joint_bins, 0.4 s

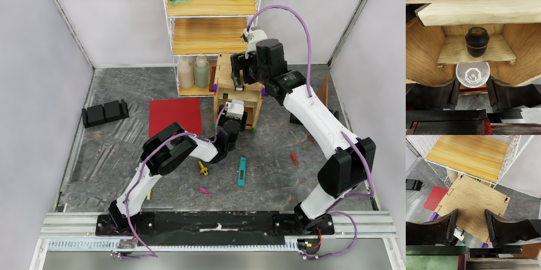R joints 24 94 92 -25 3 0, 440 -102 289, 82 35 -45, 39 -92 0, 70. L joints -54 133 72 52 -42 -5, 425 -86 60, 98 -19 -11, -19 -98 0, 58. Camera -189 12 955, 50 2 -87, 0 -100 -3

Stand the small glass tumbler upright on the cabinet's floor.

128 128 128 128 128 128 215 127 128 130 126 126 127 72
